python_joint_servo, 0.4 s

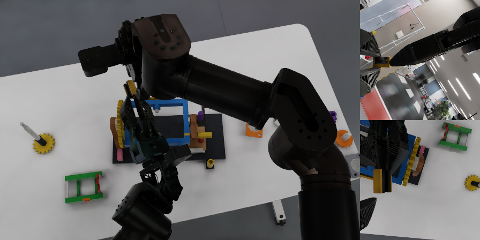R joints -96 -13 88 -71 -11 47 76, 581 7 274, 10 18 -98, 98 17 14, 52. L joints -16 6 -50 -101 -12 36 54, 559 24 244, 97 18 13, 22 -83 -52, 17. Camera 149 -28 1099, 36 -7 -93, -18 -98 0
right.servo_j([-1.675, -0.225, 1.529, -1.246, -0.186, 0.815, 1.319])
right.gripper.move(0.052)
left.servo_j([-0.287, 0.112, -0.879, -1.765, -0.214, 0.636, 0.940])
left.gripper.move(0.017)

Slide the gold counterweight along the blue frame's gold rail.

right.servo_j([-1.659, -0.220, 1.532, -1.238, -0.184, 0.811, 1.309])
left.gripper.move(0.002)
